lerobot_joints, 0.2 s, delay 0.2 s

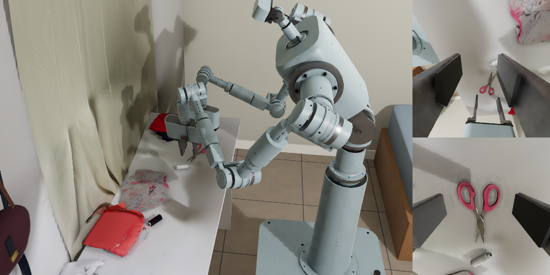R joints 154 -98 -87 -90 -9 113 108, 568 -252 52, 1 0 -100, -93 36 -1, 88. L joints -157 -107 143 -90 -22 109 -143, 583 -6 155, -3 -21 -98, 98 -18 1, 45. Base. Head 0 66. Camera 289 1530 1298, 12 -82 -56, -99 -14 0
{"right_j1.pos": 154.0, "right_j2.pos": -98.1, "right_j3.pos": -87.2, "right_j4.pos": -89.6, "right_j5.pos": -9.3, "right_j6.pos": 112.8, "right_j7.pos": 108.3, "right_grip.pos": 100, "left_j1.pos": -157.1, "left_j2.pos": -106.5, "left_j3.pos": 142.9, "left_j4.pos": -90.0, "left_j5.pos": -21.6, "left_j6.pos": 108.7, "left_j7.pos": -143.1, "left_grip.pos": 51, "forward.pos": 0.0, "left.pos": 0.0, "turn_left.pos": 0.0, "pan.pos": 0.0, "tilt.pos": 66.1}

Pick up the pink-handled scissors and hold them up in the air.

{"right_j1.pos": 152.3, "right_j2.pos": -97.3, "right_j3.pos": -86.6, "right_j4.pos": -86.9, "right_j5.pos": -8.6, "right_j6.pos": 108.4, "right_j7.pos": 108.4, "right_grip.pos": 100, "left_j1.pos": -157.1, "left_j2.pos": -106.5, "left_j3.pos": 142.9, "left_j4.pos": -90.0, "left_j5.pos": -21.6, "left_j6.pos": 108.7, "left_j7.pos": -143.1, "left_grip.pos": 51, "forward.pos": 0.0, "left.pos": 0.0, "turn_left.pos": 0.0, "pan.pos": 0.0, "tilt.pos": 66.0}
